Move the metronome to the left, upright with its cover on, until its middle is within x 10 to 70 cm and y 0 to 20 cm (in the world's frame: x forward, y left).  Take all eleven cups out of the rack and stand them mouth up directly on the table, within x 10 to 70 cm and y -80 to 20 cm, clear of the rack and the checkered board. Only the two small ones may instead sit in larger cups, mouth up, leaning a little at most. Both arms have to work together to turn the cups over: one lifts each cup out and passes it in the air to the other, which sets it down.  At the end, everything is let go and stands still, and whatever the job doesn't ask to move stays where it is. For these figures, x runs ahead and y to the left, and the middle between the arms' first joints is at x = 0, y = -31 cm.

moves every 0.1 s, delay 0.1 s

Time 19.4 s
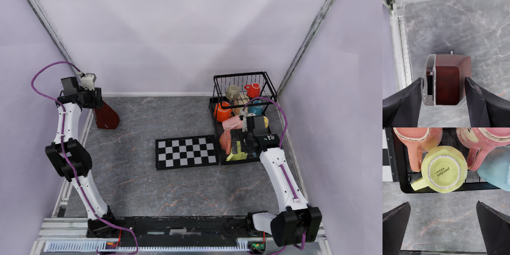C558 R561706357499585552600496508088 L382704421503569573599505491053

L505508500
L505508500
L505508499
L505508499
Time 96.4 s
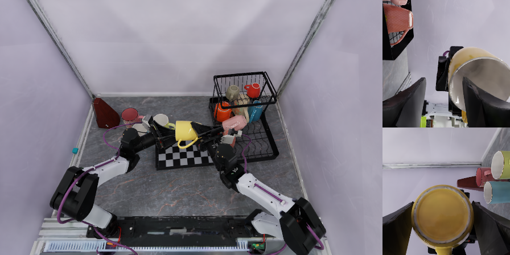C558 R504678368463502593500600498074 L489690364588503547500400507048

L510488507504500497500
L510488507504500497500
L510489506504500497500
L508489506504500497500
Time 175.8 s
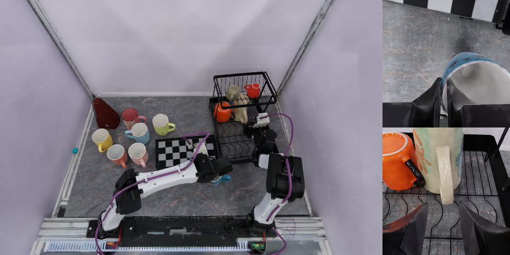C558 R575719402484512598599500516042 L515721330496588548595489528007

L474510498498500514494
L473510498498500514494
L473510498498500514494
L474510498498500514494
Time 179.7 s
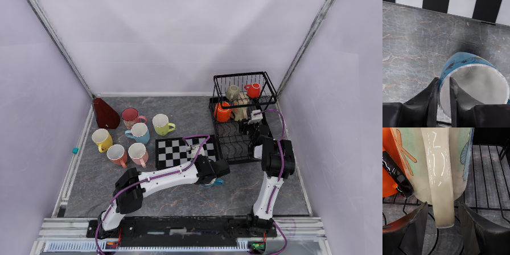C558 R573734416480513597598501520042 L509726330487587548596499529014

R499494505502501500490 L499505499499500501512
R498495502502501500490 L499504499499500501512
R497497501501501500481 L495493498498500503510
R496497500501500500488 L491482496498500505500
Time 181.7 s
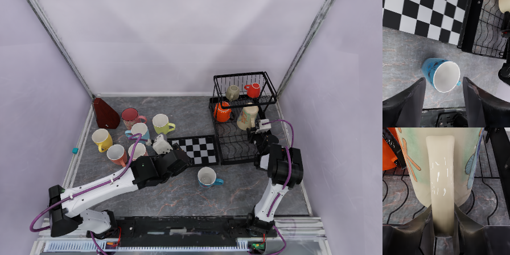C558 R581733400482514597598502518019 L494694335526569568576442530048

R494475457493501504490 L499476517514501469500
R486472458487501506490 L498476517514501468500
R481470458485501509490 L499476515513502470500
R482471457486503511490 L499475514513502471500
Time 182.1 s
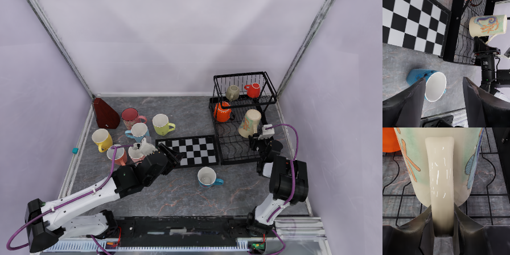C558 R580731387484525595599508515019 L487693340537553576557422526048

R483476464490502510490 L503474511512503475500
R484477464492504513490 L503476510512504476500
R485474464494505514490 L501476509512504476500
R485474464496506515490 L500478509512503477500
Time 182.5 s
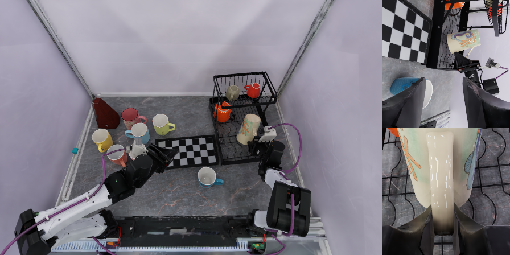C558 R575726376485538591598519508019 L483692343544538581540411520048

R481471467494508516490 L496476509513503475500
R477469473492509517490 L494473509514503472500
R472464478489511518490 L490471509515503469500
R470457483488512518490 L490467508517503468500
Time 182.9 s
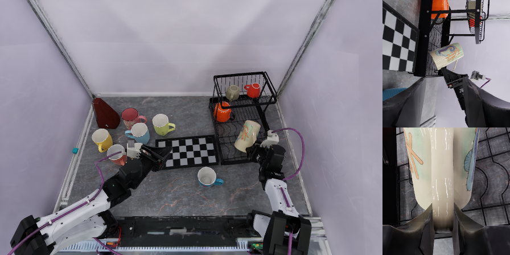C558 R570722364487547587594533496019 L478693347546523586523404513048

R477460490493510514490 L498465504515505473500
R479458493494510513490 L501468502513505479500
R478459493494510513490 L502476501510505485500
R475454494494510513490 L501488501507504489500
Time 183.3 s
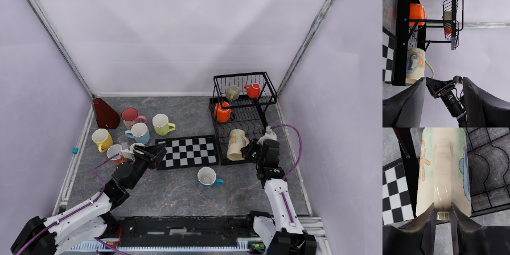C558 R562715360488557581590542484018 L474689350547505588503400504048

R471451494493511514490 L502493500505504492500
R469454492491512515490 L505492499504505494500
R470459493490512515490 L507489498505505495500
R468460495490512516490 L507489498504505496500
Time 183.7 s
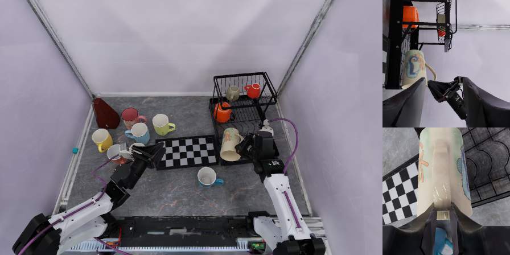C558 R553704358488566574584546473018 L473690351547501588497400502048

R467457499492513517490 L507492497504505498500
R468454502494513516490 L507493497503505498500
R465453504495513517490 L506494498502504499500
R463453505495512517490 L504496499502503499500
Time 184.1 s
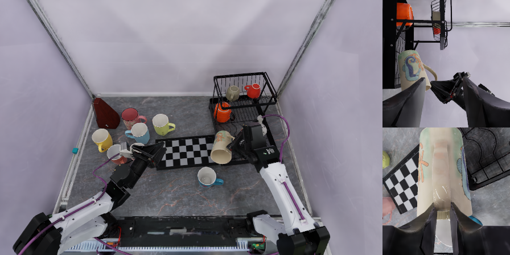C558 R542697355486576564577549458018 L474688350549498587495400500048

R464457504495511517490 L502497499
R462458504494511518490 L501497500
R461459503494511518490
R463461502494511518490
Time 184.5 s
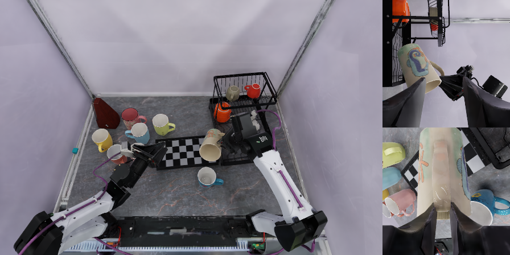C558 R531689355483581556568551447018 L475687350551496586494400499048

R461461501493511518490
R460461499492511519490
R462463498492509518490
R463464496493508518490
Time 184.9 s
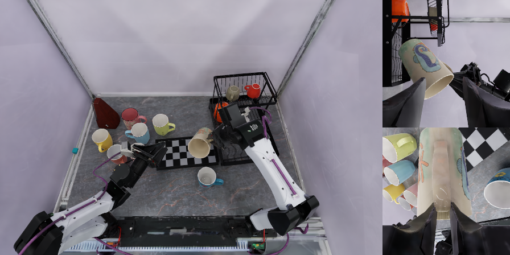C558 R520683356479585549558551437018 L475687350551496586494400499048

R467467494494507517490
R472469494495506516490
R475471495496505515490
R480474496498504513490
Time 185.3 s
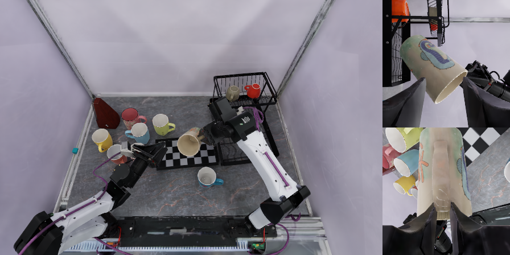C558 R511678355474587543550550429018 L475687350551496586494400499048

R483474497500503512490
R484475498502502511490
R485474499503501511490
R484474500503500511490
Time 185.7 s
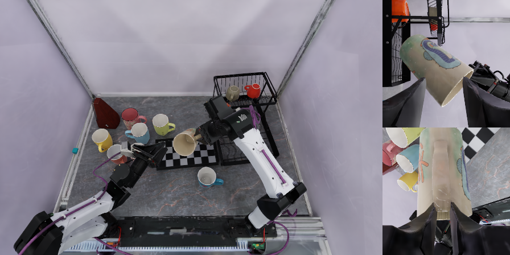C558 R508676354473588540547548426018 L475687350551496586494400499048

R484474500503500511490
R484473500503500511490
R486475499504500511490
R489476499504500510490
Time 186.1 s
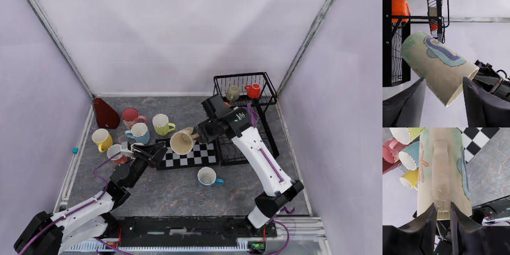C558 R505675355471587540545549425018 L475687350551496586494400499048

R491477499504500510490
R492478500504500509490
R492478500504500509490
R492478500504499509490
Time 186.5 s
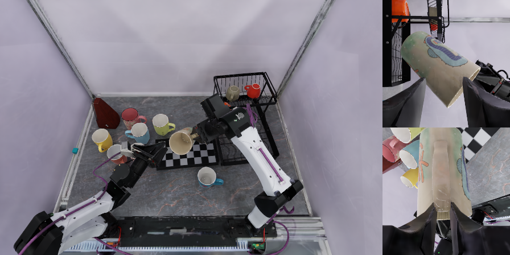C558 R504675355471587539545549425018 L475687350551496586494400499048

R492479500504499509490
R494483500504499507490
R496487501504500505490
R499490501504500503490
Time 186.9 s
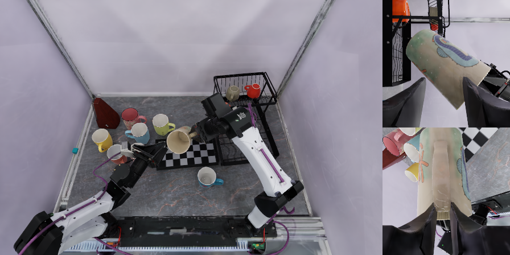C558 R502672354466585539543551425018 L475687350551496586494400499048

R500491501504500502490
R501492500503500502490
R502494499
R501497500
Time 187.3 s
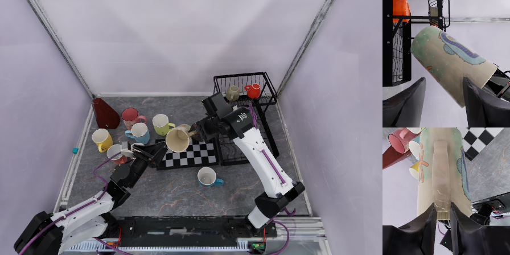C558 R502670355464583542541554427018 L475687350551496586494400499048

R501501500
R500503501
R500504501
R500504501
R500504501
R500504501
R502505506499503499490
R504506512500506499490
R507507519500510499490
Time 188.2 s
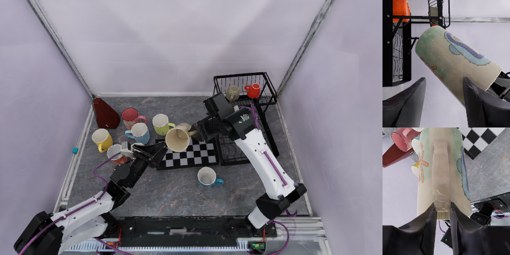C558 R502668354463582543540556428018 L475687350551496586494400499048

R510510526500513499490
R514513531499516498490 L498504502495496505510
R515517534499517497490 L497509504490493511510
R515520535498517497490 L496505506486489516508
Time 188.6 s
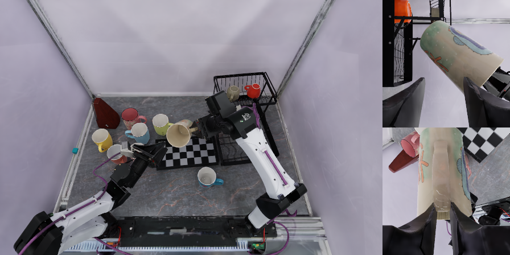C558 R504668358465581547533557425018 L474688351550499587496400501054

R514521535498517497490 L496501506484488519500
R514521535498517497490 L496505507481486522500
R515520535498517497490 L494511508478485524500
R514520533499516497490 L494517509477484526500
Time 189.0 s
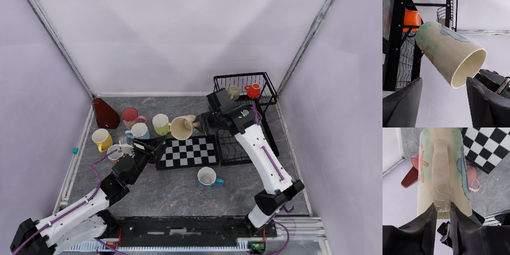C558 R507670366471582550523557421018 L475680353541513590507401510058

R514519532499515497490 L494521510476484527500
R513516527499513497490 L496521511476484526500
R511515523499511496490 L497517511477484525500
R509513518499509496490 L499513512480485522500
